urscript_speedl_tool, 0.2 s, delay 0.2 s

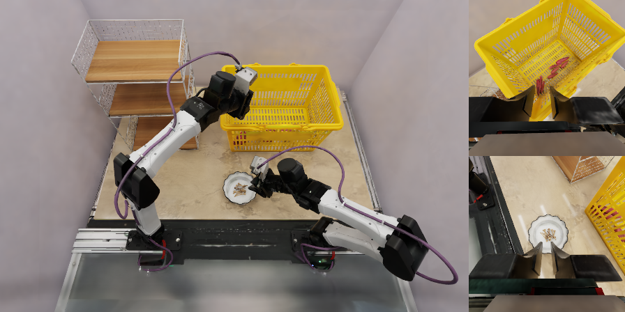R 72 831 338, -80 49 33, 39 1 92, 21. L 39 665 568, 56 49 67, 78 -2 -63, 34. Camera 957, 1 88 48, 100 -1 0

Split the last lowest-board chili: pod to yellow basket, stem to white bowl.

speedl(in_tool([0.000, 0.000, 0.000, 0.00, 0.00, 0.00]), a=5) # right
rq_move(189) # right
speedl(in_tool([0.004, -0.001, -0.001, -0.03, 0.00, 0.00]), a=5) # left
rq_move(153) # left
